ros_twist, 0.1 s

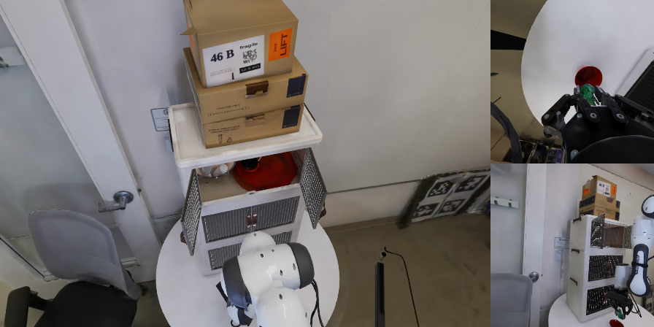R 477 -70 146, 1 -7 -100, 98 20 0, 38. Camera 29 126 1492, 63 -26 -73, -39 -92 0

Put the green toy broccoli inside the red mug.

twist: {linear: {x: -0.001, y: 0.001, z: -0.037}, angular: {x: -0.10, y: 0.04, z: 0.11}}
gripper: {position: 0.010}
